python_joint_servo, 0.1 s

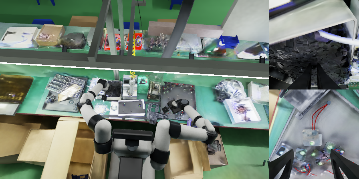R joints -26 76 -42 -112 -28 -5 -65, 391 -309 70, 1 0 -100, 87 50 1, 59. L joints -53 34 -59 -62 -111 -47 0, 542 237 73, 33 -10 -94, 29 96 0, 8. Camera -199 -13 1343, 52 3 -86, 7 -100 1
right.servo_j([-0.460, 1.319, -0.738, -1.950, -0.490, -0.091, -1.133])
right.gripper.move(0.059)
left.servo_j([-0.927, 0.595, -1.038, -1.089, -1.936, -0.823, -0.002])
left.gripper.move(0.008)

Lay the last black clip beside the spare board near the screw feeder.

right.servo_j([-0.460, 1.314, -0.741, -1.947, -0.495, -0.094, -1.147])
right.gripper.move(0.060)
left.servo_j([-0.926, 0.596, -1.043, -1.093, -1.943, -0.828, -0.003])
left.gripper.move(0.007)
